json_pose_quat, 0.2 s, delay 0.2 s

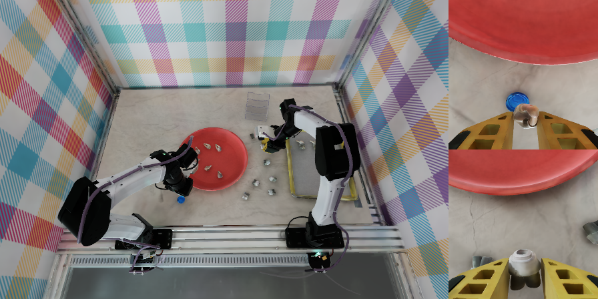R 362 -157 61, 0 54 -84, 100 5 3, 23. L 171 171 66, 4 -5 -100, -44 -90 3, 17. Camera -168 -3 946, 50 2 -86, -1 -100 -2
{"right": {"position": [0.362, -0.157, 0.061], "rotation": [0.191, -0.657, -0.700, -0.203], "gripper": 0.023}, "left": {"position": [0.171, 0.171, 0.066], "rotation": [0.019, 0.974, -0.224, 0.026], "gripper": 0.017}}

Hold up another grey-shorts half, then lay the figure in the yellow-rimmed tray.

{"right": {"position": [0.332, -0.089, 0.117], "rotation": [0.190, -0.760, -0.478, -0.398], "gripper": 0.000}, "left": {"position": [0.198, 0.088, 0.114], "rotation": [0.184, 0.933, -0.292, -0.106], "gripper": 0.000}}
